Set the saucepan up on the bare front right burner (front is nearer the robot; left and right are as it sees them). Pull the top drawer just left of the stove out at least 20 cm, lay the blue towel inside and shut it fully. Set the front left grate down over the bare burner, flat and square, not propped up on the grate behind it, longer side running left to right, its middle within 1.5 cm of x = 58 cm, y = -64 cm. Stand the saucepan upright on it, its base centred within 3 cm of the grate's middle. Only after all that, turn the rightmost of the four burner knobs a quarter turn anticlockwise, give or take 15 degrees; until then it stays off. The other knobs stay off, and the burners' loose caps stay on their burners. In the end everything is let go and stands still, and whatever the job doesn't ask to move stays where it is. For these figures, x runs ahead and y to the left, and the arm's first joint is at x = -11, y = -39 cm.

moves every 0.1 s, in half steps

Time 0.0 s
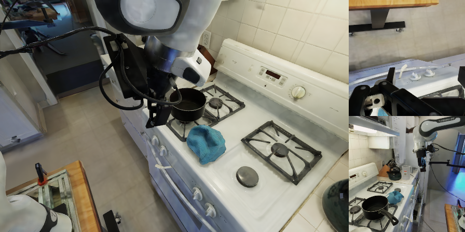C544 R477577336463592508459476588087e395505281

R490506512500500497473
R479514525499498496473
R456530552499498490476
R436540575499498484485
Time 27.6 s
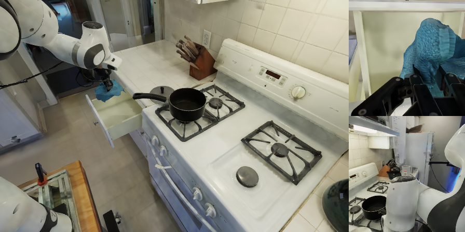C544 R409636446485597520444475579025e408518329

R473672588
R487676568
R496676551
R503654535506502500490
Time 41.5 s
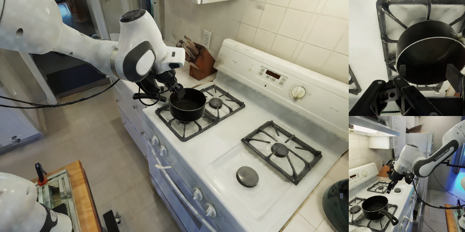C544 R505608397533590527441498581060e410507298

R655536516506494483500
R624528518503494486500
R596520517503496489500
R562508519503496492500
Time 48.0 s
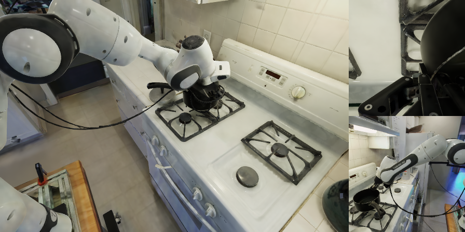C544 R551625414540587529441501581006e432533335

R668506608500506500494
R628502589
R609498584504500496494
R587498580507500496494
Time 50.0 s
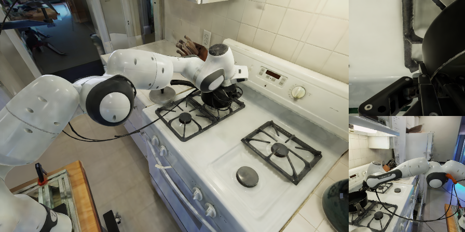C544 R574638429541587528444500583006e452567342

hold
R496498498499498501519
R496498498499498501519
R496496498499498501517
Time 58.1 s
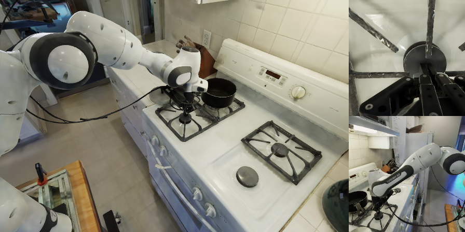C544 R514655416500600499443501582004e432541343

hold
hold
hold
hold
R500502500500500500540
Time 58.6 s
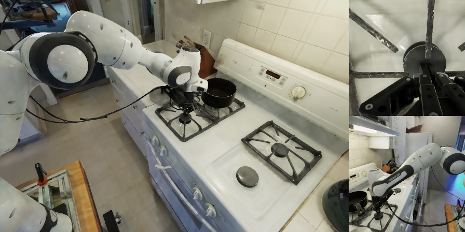C544 R514655416500600499443500582006e432541343

R500502500500500500540
R500502500500500500540
R500500500500500500540
R500500500500500500540
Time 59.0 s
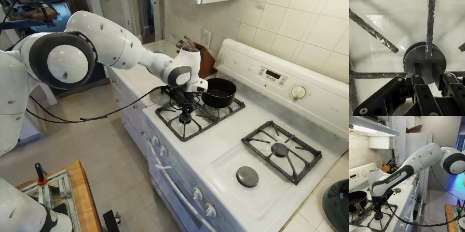C544 R514655416500600499443500582021e432541343

R500500500500500500540
R500500500500500500540
R500500500500500500540
R500500500500500500540
R500500500500500500540
R500500500500500500540
R500488500500500500540
R499476499500500500540
R496454498500500500540
R494432497500500500540
R494422497500500500540
R494412497500500500540
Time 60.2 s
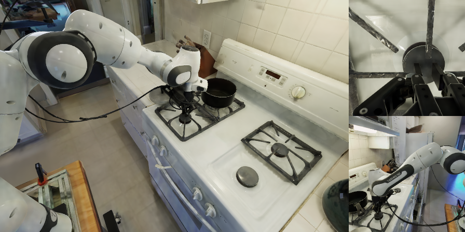C544 R513653416499600499443500582021e432540343

R496418496500500500540
R497428494499500499540
R502438493499500499540
R502446493499500499540
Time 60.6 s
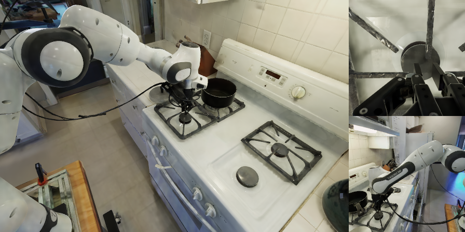C544 R513650416499600500443499582021e431538342

R503448494497500497540
R503446494497500497540
R503450497499500499540
R501462499499502499540
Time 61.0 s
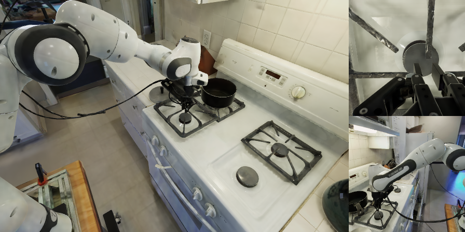C544 R513646415499600499442500581021e430537341

R503480500500502500540
R503500500499502499540
R501512501499502499540
R501516501499500499540
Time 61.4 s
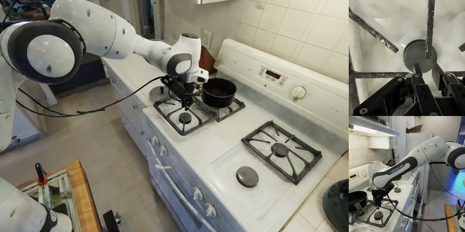C544 R512642415499600499443500582021e430535339

R503512503500500500540
R505510506501500499540
R508506506501500499540
R510504507501500499540
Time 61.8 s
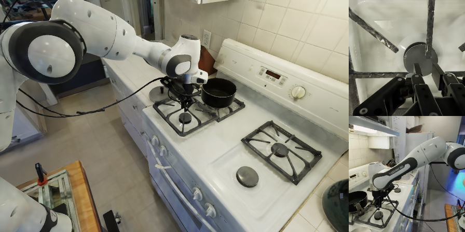C544 R512643415499600498443501582021e430535340

R510502507501500499540
R510500507501500499540
R508500509501500499540
R507498507501500499540
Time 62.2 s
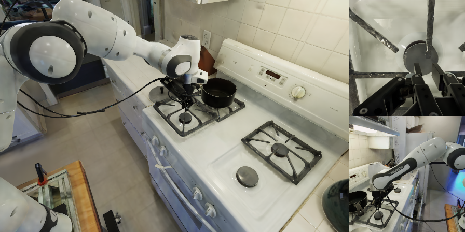C544 R512644415500600499443501582021e430536340

R504500504501500499540
R503500503500500500540
R500500500500500500540
R500500500501500501540
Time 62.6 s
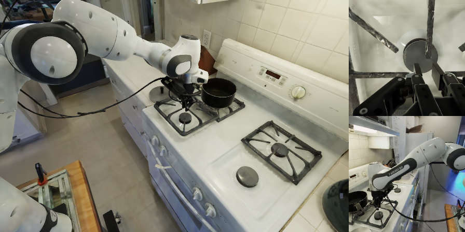C544 R513644416500600499443501582021e430536340

R499500499501500501540
R499500499501500501540
R497500500501500501540
R496500501501500501540
R496500501501500501540
R503500489501500501540
R512500478501500501540
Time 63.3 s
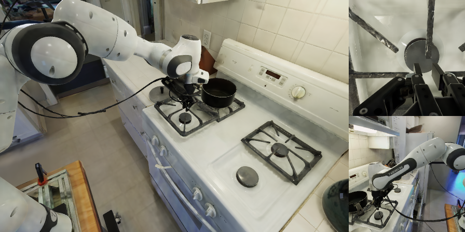C544 R514644415500600499443501582021e430536340

R530500450500500500540
R542498428500498500540
R560498397501498501540
R570496376501498501540
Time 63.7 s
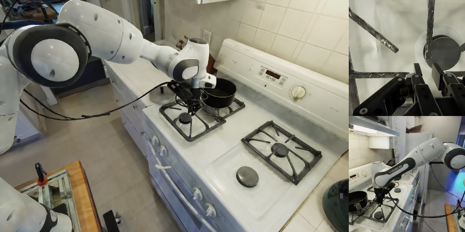C544 R522645406500600499444501583021e433536338

R573492362501498501540
R571488356501496501540
R568486359501496501540
R565486362504496502540
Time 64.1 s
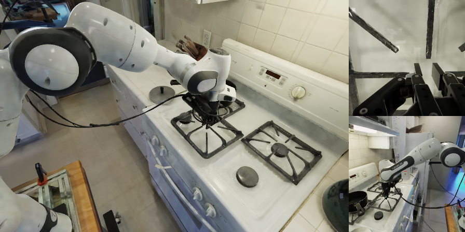C544 R535645387500600497444502583021e439535333

R563486366504496502540
R563488366504496502540
R565488367504496502540
R568488368503496500540
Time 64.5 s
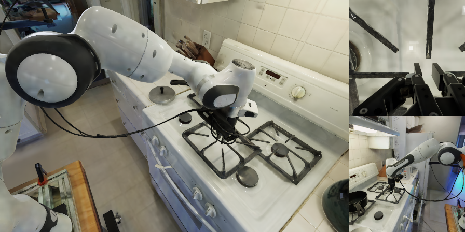C544 R549645363500600498444501583021e445535325

R570488370503496500540
R576488373501498501540
R574490383501498501540
R574494392500496503540
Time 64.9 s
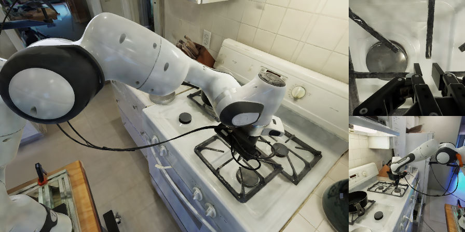C544 R561643343501600499445501583021e451536319

R560506415500496503540
R550514436500496503540
R531530466500496503540
R517540486501494504540
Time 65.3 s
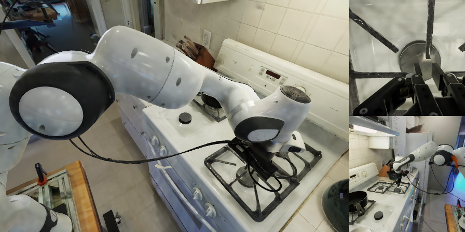C544 R569645331501600499445501584021e456540315

R508546503501494504540
R505548509500496503540
R510542510500496503540
R513534507500496500540
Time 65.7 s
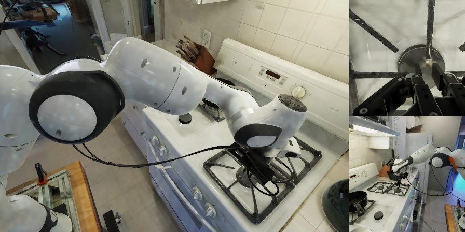C544 R568651332499600499444501583021e458543316

R515526508501498499540
R517522506501498499540
R514514503501498499540
R511512503503498500540
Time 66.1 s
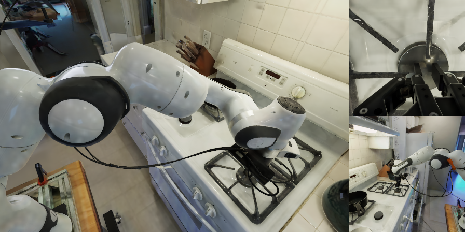C544 R570654333500600498444501583021e459546317

R507512502503498500540
R504512502503498500540
R501512501501498501540
R501512501501498501540
R501512501501498501540
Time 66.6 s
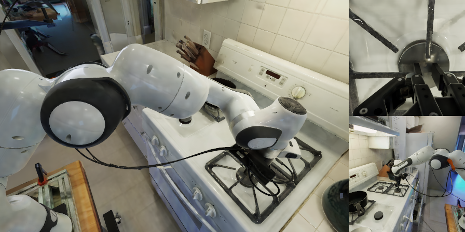C544 R571654333500600499444501583021e460546316

R500512500501498501540
R500512500500498500540
R497512500499500501540
R497512500499500501540
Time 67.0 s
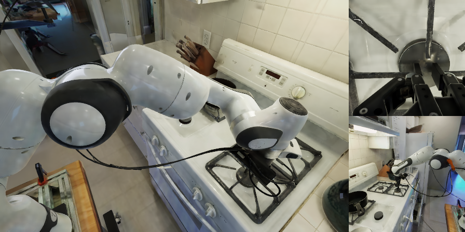C544 R571654333500600500443500582021e460546316

R497512500499500501495
R497512500499500501495
R497512500499500501495
R497512500
R497512500
R497510500
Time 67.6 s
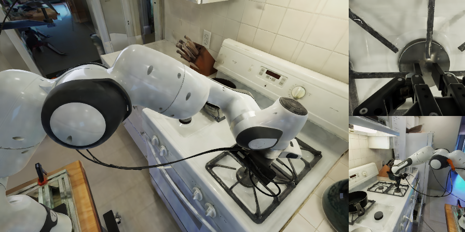C544 R571654333500600500443500582019e460547316

R497510500
R497508497
R496502496
R497496497
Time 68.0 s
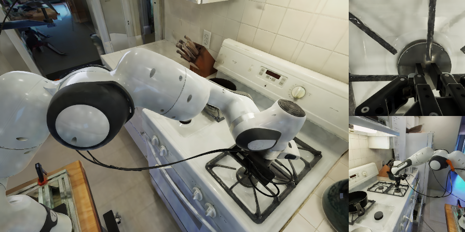C544 R571656333499600499443500582016e461548317

R500500500
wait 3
R500484500
R500466500
R498426504
R493392507
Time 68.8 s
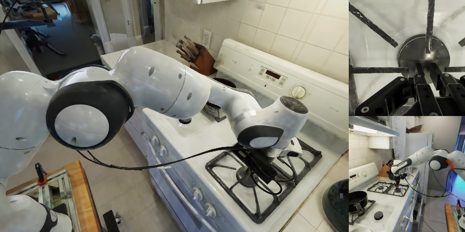C544 R573652334500600500443500582016e460547316

R482368542504500496500
R472356576507502490500
R461368613509502486500
R449386636509502483500
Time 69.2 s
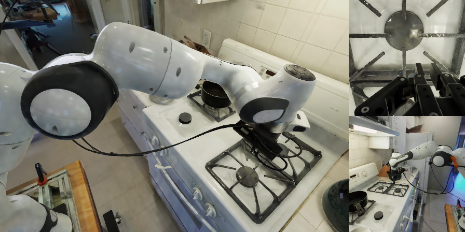C544 R573632347507600506442499582016e455540317

R445406646510502482500
R449418644512502481500
R455430644511504479500
R462438643512504478500
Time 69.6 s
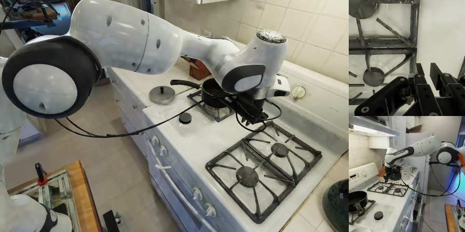C544 R569619373517598513442499582016e448535322

R469452648513504476500
R473464652513502476500
R480478656512502475500
R488490660514502474500
